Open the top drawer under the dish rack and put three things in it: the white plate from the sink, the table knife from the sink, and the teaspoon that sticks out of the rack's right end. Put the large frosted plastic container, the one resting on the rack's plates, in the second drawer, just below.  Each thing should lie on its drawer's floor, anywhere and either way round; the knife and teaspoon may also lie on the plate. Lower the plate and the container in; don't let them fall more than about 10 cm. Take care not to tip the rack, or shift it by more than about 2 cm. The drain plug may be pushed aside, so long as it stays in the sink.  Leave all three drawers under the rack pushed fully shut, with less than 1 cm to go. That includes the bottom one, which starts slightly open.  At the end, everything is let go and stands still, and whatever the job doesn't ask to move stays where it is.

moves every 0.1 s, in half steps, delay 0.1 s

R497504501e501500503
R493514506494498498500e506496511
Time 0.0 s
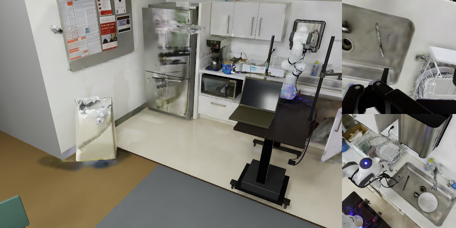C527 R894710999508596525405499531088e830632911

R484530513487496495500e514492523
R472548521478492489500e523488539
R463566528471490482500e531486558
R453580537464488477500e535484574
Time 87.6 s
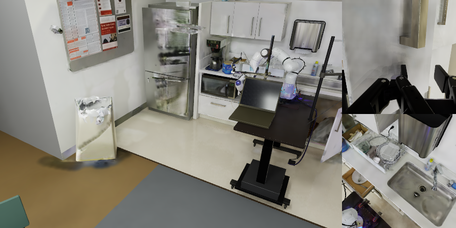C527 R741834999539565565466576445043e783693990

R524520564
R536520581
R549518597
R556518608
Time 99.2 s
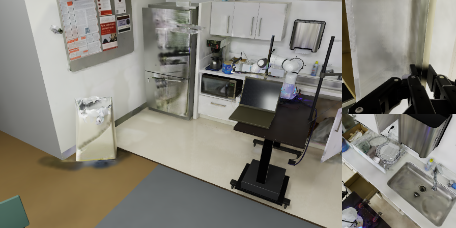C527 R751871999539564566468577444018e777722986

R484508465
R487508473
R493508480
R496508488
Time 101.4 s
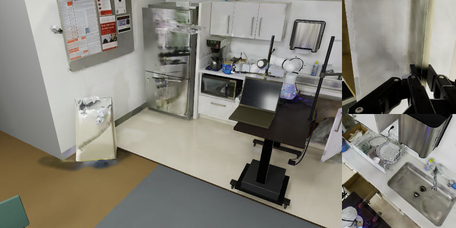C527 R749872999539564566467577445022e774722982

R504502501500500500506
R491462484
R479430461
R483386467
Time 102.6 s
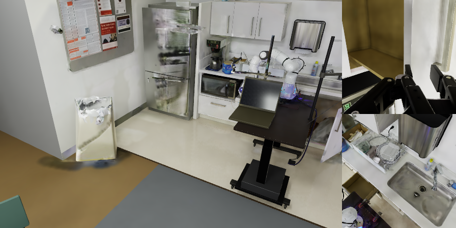C527 R745845999538566564463575444032e776697984

R551370535503496493500
R555358541503494493500
R560348543501494492500
R553374534501494492500
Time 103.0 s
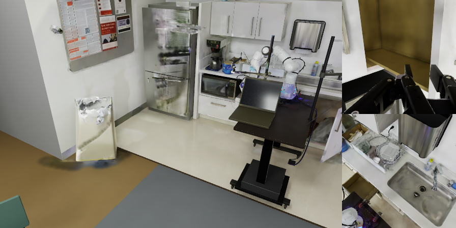C527 R749831999539566565463575445032e781684985

R558362538501494492500
R561352542501494492500
R566338546500494494500
R559364536500494494500
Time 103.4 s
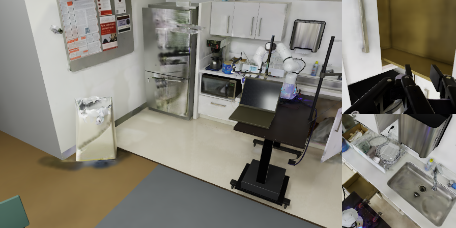C527 R752817999539566564463575445032e788672984

R564358539501494492500
R569354538501494492500
R559380530501494492500
R551408523503494493500
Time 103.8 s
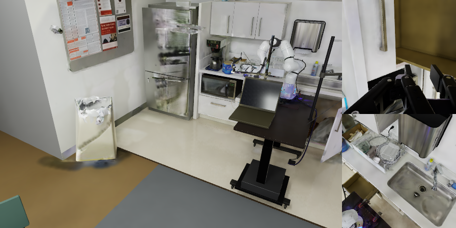C527 R756802999539567564463575445032e796659981

R547438512504494491500
R542460504502496490500
R538468502502496490500
R535468505502496490500
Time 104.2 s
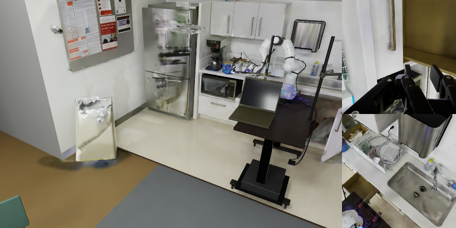C527 R758796999538566564463575445032e800654977

R530468510503496493500
R522472509502498494500
R512480507
R505488504
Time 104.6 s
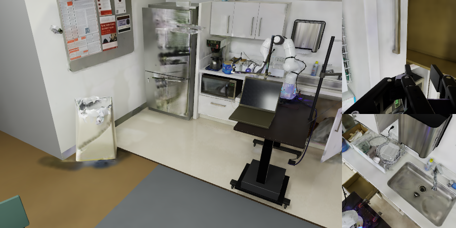C527 R762793999539565565466576444032e803651976

hold
R496504499
R496506499
R496506499
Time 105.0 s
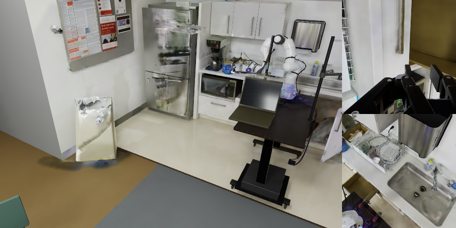C527 R762791999539565565467576444032e803650975

R496506499
R496506500
R496506500
R496506500
R496506500
R496506500
R495504502
R495502502
R495502502
hold
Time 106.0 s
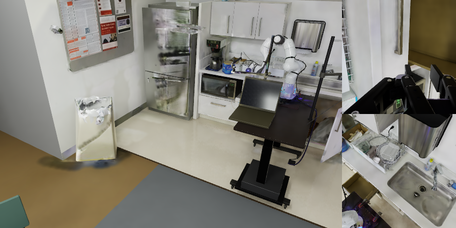C527 R762792999540565565467576444032e803651976

hold
hold
hold
R508494518502500501500e506496500
R528478569506502502500e526490506
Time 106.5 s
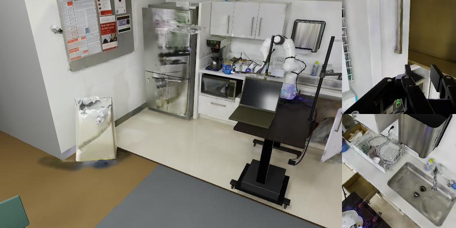C527 R762792999540565565467576444032e803651976

R563452644509506504500e554480511
R615418723513508505500e588468512
R602428687509504506500e581468509
R651404714509504504500e600460499
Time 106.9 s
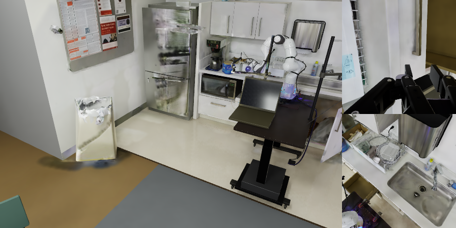C527 R770786999543561566463579451032e808650978

R705376724513504499500e609454486
R663396669512500498500e585462480
R721374675511502494500e596458470
R652412604507498494500e565470472
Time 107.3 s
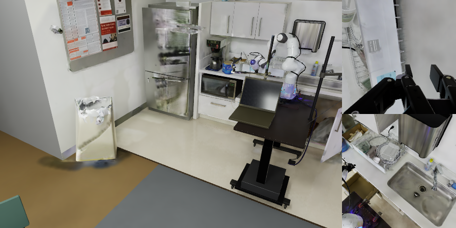C527 R797771999548556567461582459032e822645979

R709386612509498488500e573466463
R758366603509500482500e578464451
R707392574506498485500e562470458
R725390556504500484500e560470453
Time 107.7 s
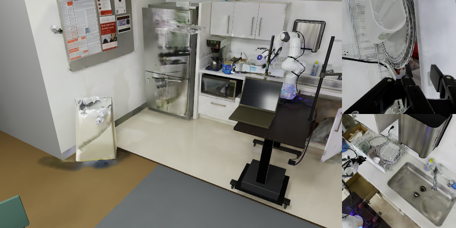C527 R829754999555549568465587466032e832642975

R699402530502498484500e548474455
R655420517501496486500e535480460
R595450504499494491500e523484470
R540478497497492497500
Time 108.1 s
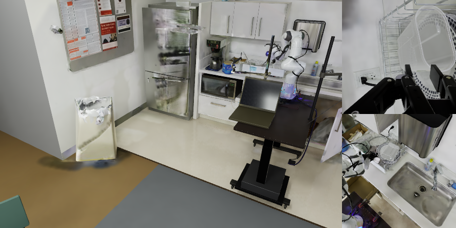C527 R860740999561542567470591471032e840639971

R504494495496490499500
R494500493496490499500
R496500494496492499500
R498500495496492499500
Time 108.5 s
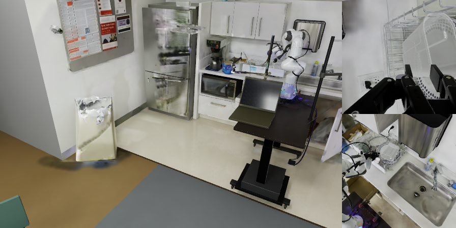C527 R863738999562542567470591470032e841638969

R500500494496492499500
R503498493
R506498490
R506498490
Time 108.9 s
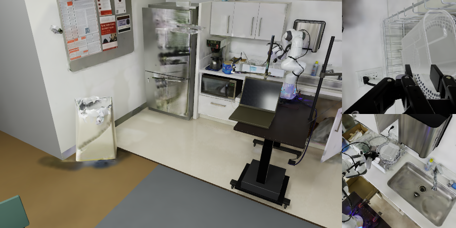C527 R862739999559542569472591468032e841638969

R503500493
R500500496
hold
hold
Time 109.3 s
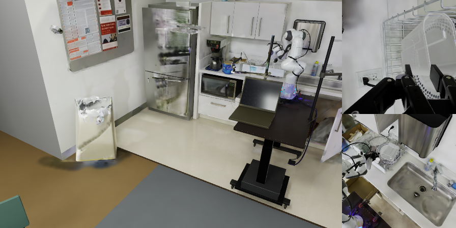C527 R863738999559543568472591468032e841637968

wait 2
R514518514500504500500
R529536525
R543554537500506500500
R553568549502508501500
R557574562504510501500
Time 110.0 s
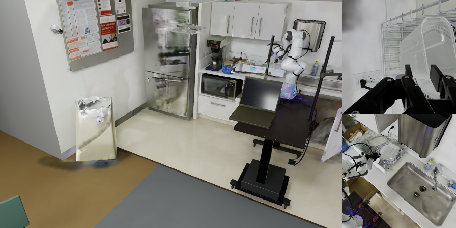C527 R866741999560543568473590467032e842639970

R557576568504510501500
R553568573504508501500
R547558571506506502500
R543548565506506502500
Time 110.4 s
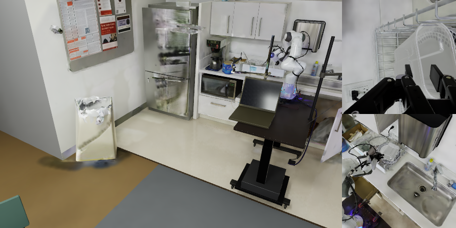C527 R873750999562544566472590467032e846644978

R531534551506504502500
R525528546506504502500
R520526542
R519524540
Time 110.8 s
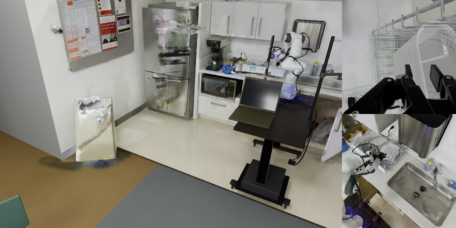C527 R878753999562543565471590468032e848648984

R519526538
R518526535
R519526533
R517526533
